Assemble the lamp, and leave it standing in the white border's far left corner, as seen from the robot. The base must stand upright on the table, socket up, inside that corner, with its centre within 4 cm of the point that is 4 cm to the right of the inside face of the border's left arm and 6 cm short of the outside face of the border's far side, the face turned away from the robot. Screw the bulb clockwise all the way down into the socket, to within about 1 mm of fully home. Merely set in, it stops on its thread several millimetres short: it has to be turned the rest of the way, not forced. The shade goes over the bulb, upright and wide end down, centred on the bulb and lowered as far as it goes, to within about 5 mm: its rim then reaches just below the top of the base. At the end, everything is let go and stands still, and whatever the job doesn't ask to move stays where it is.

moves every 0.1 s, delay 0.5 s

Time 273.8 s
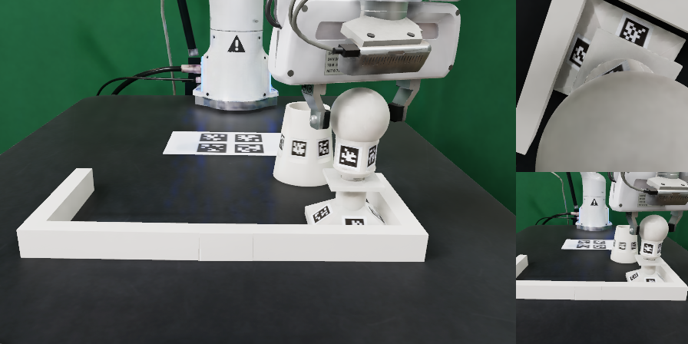C520 R529531377499600500414499449079e487415465

hold
hold
hold
hold
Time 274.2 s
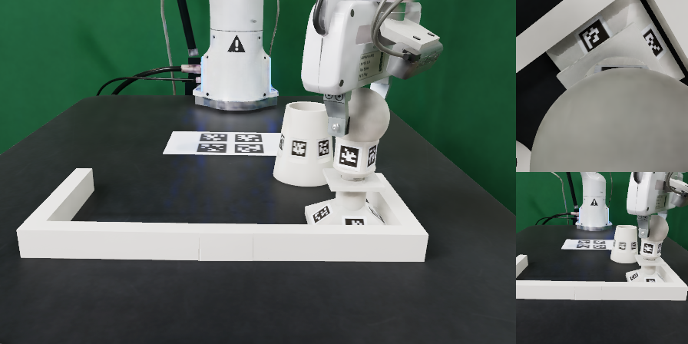C520 R529532377499600500446500416079e483416464

R499499501500500500460
R499501501500500500460
R500501500500500500460
R500501500500500500460
R500501500500500500460
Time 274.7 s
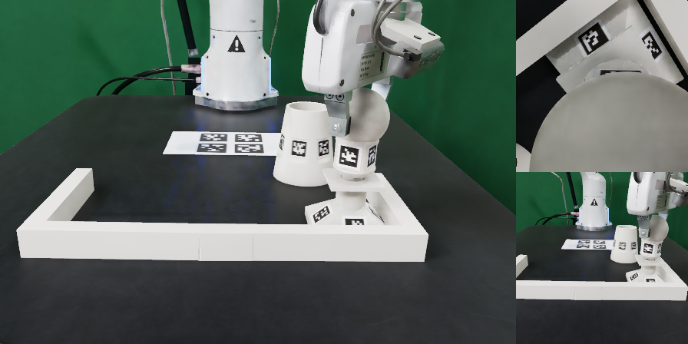C520 R529532377499600500446499416079e482417464

R500501500500500500460
R500504500500508500490
R500505501501516500490
R500505501501534500490
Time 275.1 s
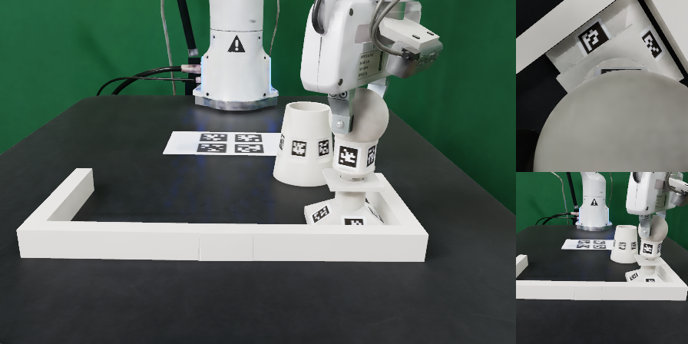C520 R529531377499600500446499416060e482416464

R500504501500550500490
R501503501500553500490
R501503501500553500490e511497502
R501502501500553500490
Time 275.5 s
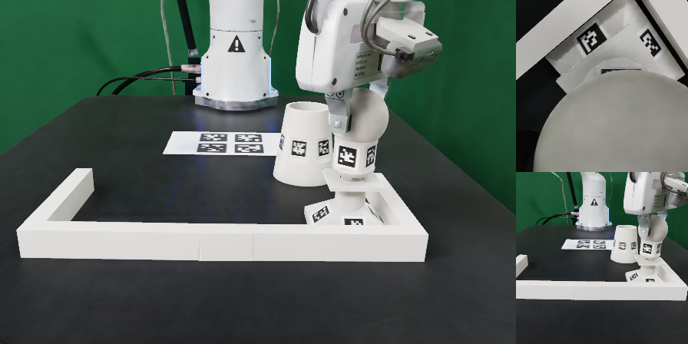C520 R529532377499600500439500421060e482416464

R501504501499554501490
R501504501499553501490
R501504501500552500490
R501503501500553500490
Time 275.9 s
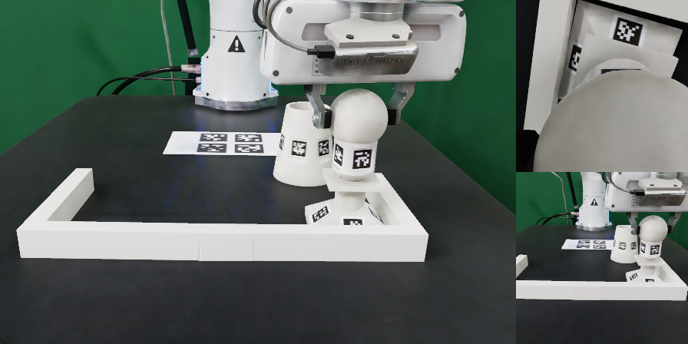C520 R529532377500600501402500482060e487415465

R501502501500553500490
R501503502499553501490
R500503501499553500490
R501501501500553500490
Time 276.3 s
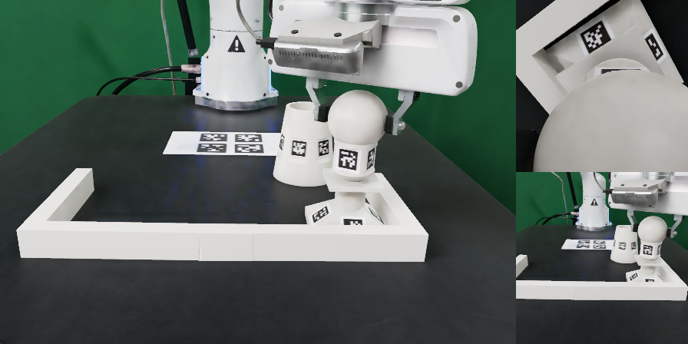C520 R529532377500600501420499561060e492414466

R501502501500553500490
R501502500500553501490
R501502500500553501490
R500501500500553501490
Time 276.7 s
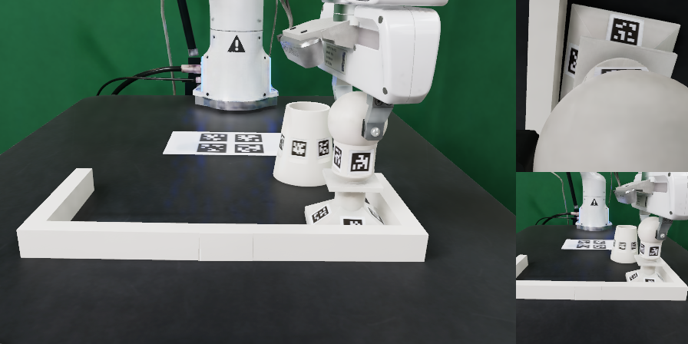C520 R529532377500600501491499600060e497413467

R500501500500553501490
R500500500499552501490
R500502500499553501490
R501503500499553500490
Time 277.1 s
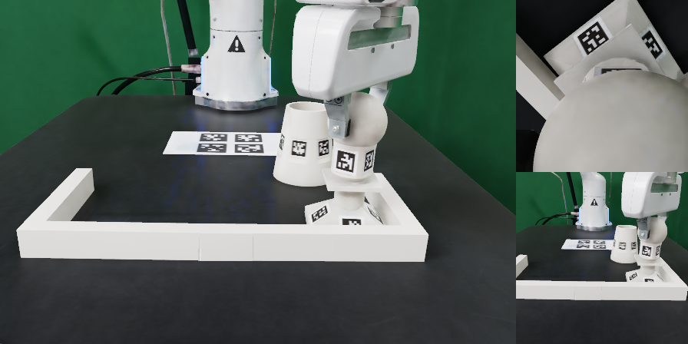C520 R529533377501600501568499574060e502412468

R501504499500552500490
R500506499500553500490
R500505499500553501490
R500503500500553501490
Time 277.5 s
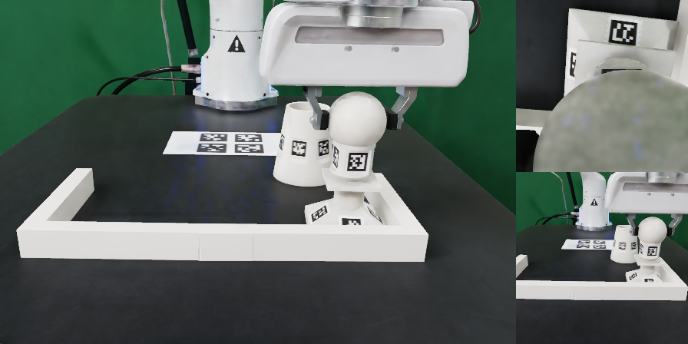C520 R528533377500600500600500500060e507412470

R498503499500588500490e520504504
R502504500500577502490e524506504
R504505500500562502490e521506503
R500505499500547501490e516506501
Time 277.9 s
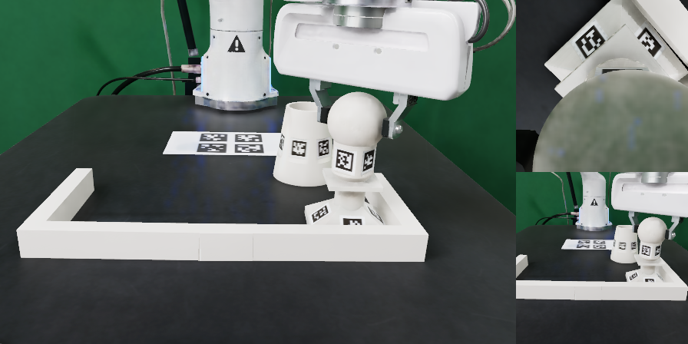C520 R529533377500600500578500437060e512413471

R500504499500533501490
R500503500500524501490
R501503500500522500490
R500500500500500500490
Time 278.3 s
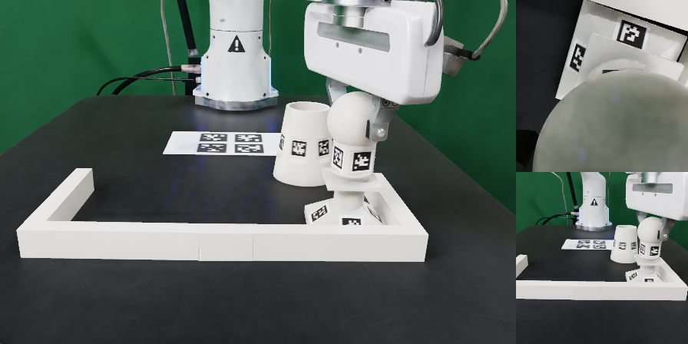C520 R529533377500600500522500402060e515413472

R500500500500500500490
R499500500500506500490
hold
hold
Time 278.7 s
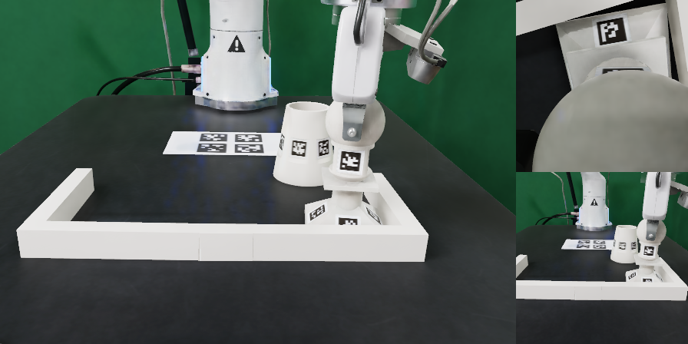C520 R528533377499600501473500404060e519414473

hold
hold
R500500499500500500521
R500500499500500500521
